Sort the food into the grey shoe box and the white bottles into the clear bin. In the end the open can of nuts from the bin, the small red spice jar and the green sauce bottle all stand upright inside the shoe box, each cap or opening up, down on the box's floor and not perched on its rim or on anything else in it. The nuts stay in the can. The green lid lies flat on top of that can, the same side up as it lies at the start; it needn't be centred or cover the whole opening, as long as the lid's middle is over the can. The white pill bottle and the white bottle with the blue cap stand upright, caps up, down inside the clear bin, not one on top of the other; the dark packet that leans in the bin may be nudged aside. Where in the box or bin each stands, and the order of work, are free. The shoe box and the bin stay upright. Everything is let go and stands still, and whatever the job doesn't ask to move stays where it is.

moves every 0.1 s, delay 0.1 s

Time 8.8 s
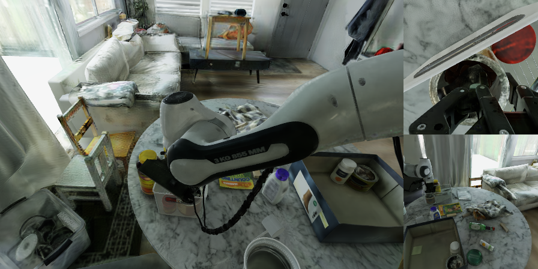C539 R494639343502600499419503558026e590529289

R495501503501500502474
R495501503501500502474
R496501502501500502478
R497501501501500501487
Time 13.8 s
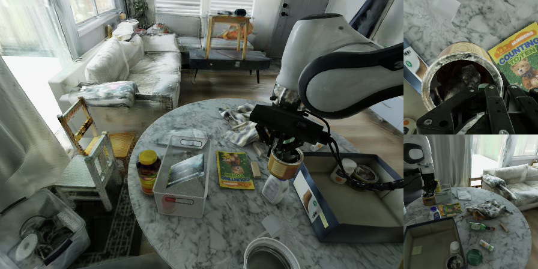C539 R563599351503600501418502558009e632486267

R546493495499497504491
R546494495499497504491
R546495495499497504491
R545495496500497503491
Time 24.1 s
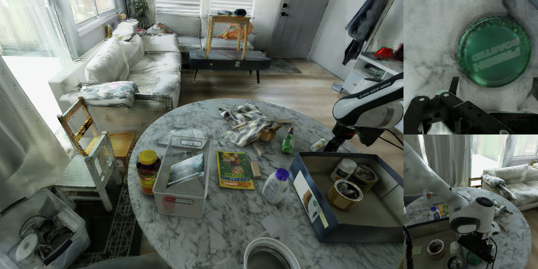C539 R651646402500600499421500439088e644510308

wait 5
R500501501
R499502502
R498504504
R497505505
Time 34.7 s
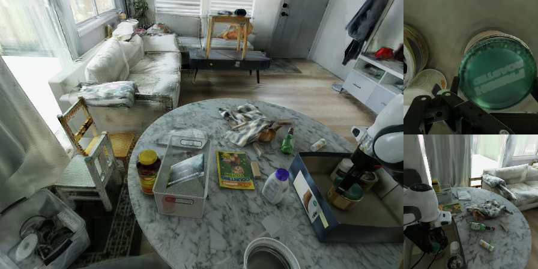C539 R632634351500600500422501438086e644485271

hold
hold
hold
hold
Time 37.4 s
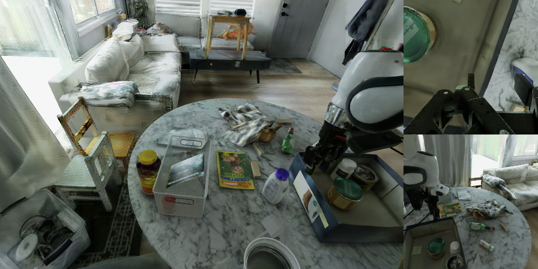C539 R594612349498599489404495472054e639484265

R444494496489516502500
R443493495489516502500
R443493495489516502500
R443493494488516502500
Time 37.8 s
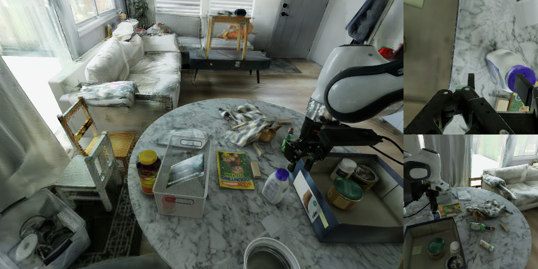C539 R580611349495599484401493488054e635486270

R442494494488517502500
R443494494488516503500
R442494494488516503500
R442494493488516502500
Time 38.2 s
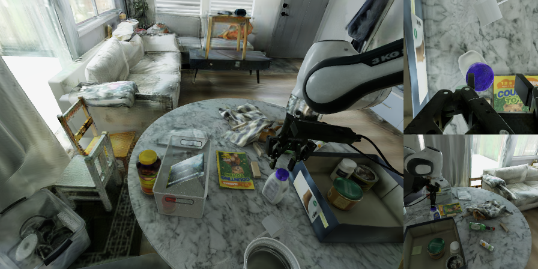C539 R566610348490597479401491505054e631489275

R442494493488516502500
R441494493488516502500
R441494492488516503500
R442494492488515503500
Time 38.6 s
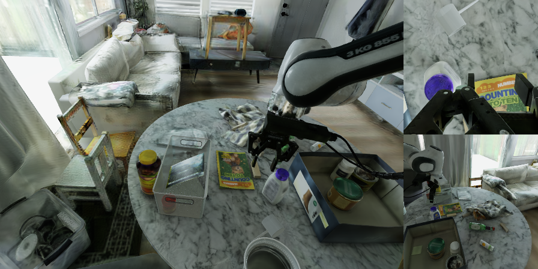C539 R551609348486596475403491522054e626492279

R442495492488515503500
R442495492488515502500
R442494492488515502500
R441494492487515502500
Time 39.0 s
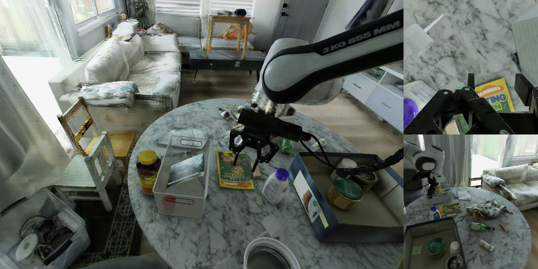C539 R536609347480594473408492538054e621496283

R441495491487515503500
R442495492487515503500
R442496492488515503500
R441496492488515503500
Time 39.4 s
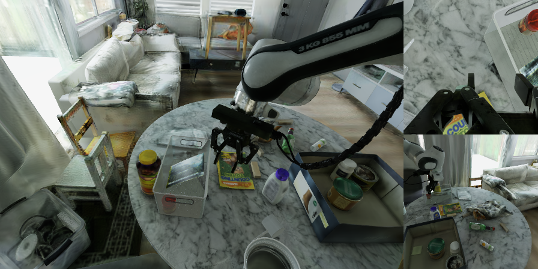C539 R522609346475592470415494553054e615501287

R442496491488515503500
R443497492489513503500
R448498493490511503500
R454498494491509503500
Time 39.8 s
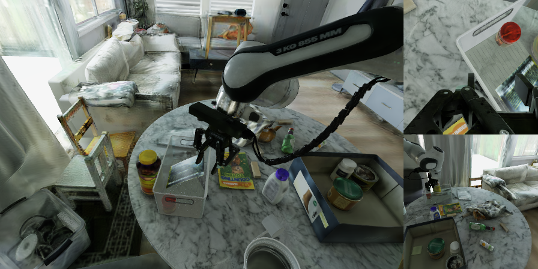C539 R508609345470590469423497564054e610507289

R460498494492507503500
R465497495492506503500
R472496495493504503500
R476497495493503504500
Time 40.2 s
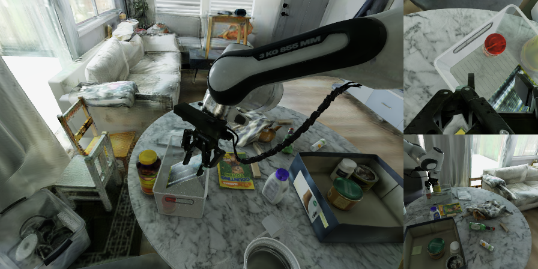C539 R500611345468589468428499569054e606511291

R480498494494502503500
R481498493494502503500
R481498493494501503500
R481498493494501503500
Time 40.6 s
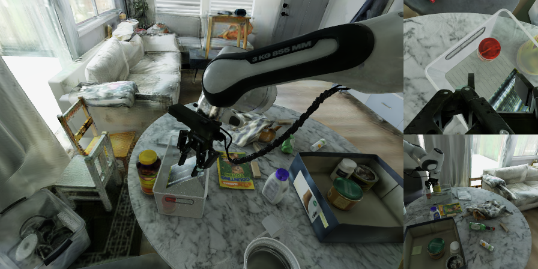C539 R497612345467589468429499570054e604514292

R481499493495501503500
R484497493495501503500
R487496494495501503500
R489495495495501503500
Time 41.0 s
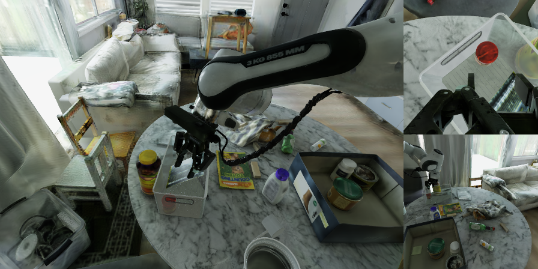C539 R494613344467589468429499571054e603515292

R490494495495501503500
R491494495495500503500
R491494495495500503500
R493495495496500503500
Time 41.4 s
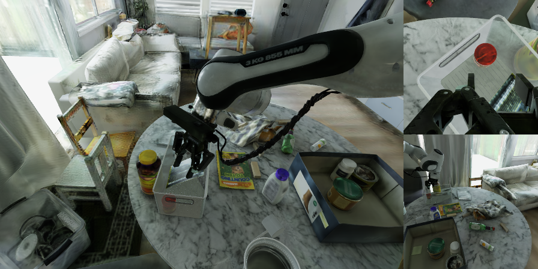C539 R493613344466588467430499571054e602516292

R496496495496499502500
R499497497
R501498499
R502499500
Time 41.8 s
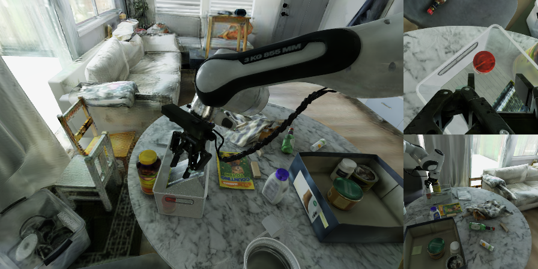C539 R492612343464586464430501572054e602517293

hold
hold
hold
hold
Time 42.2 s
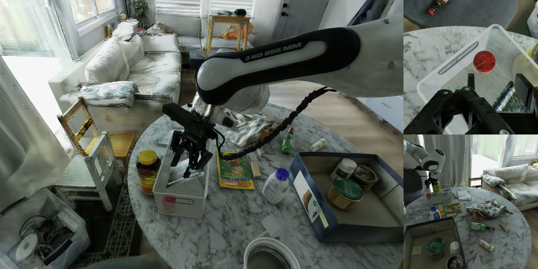C539 R492612343464586464430501571054e602517293

hold
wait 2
R497514495
R492527489
R489535487501500499500
